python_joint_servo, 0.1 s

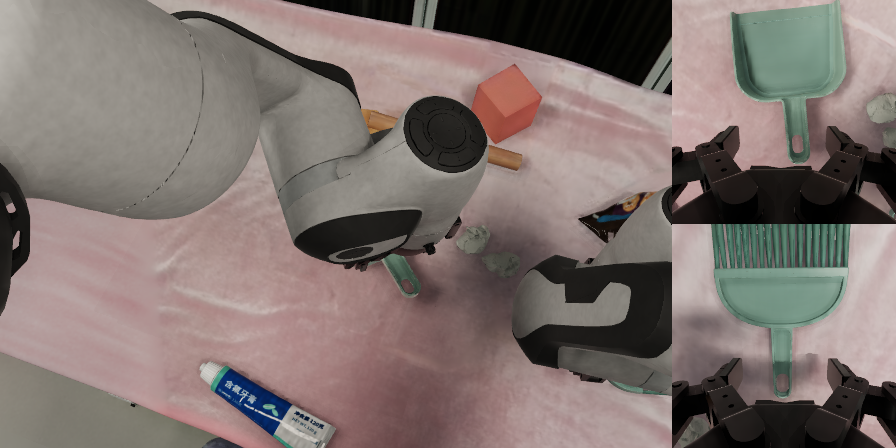R joints 4 14 2 -146 -1 161 37, 450 -209 35, 0 0 -100, -97 -24 0, 76. L joints 18 10 -43 -142 31 150 -135, 446 46 102, 13 10 -99, 63 -78 1, 76. Camera 87 -14 840, 44 17 -88, 36 -93 0
right.servo_j([0.063, 0.244, 0.028, -2.556, -0.016, 2.804, 0.644])
right.gripper.move(0.076)
left.servo_j([0.317, 0.172, -0.750, -2.470, 0.539, 2.616, -2.352])
left.gripper.move(0.076)

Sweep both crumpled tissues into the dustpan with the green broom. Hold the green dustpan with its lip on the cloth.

right.servo_j([0.071, 0.290, 0.020, -2.535, -0.035, 2.822, 0.649])
left.servo_j([0.186, 0.364, -0.616, -2.376, 0.721, 2.617, -2.598])
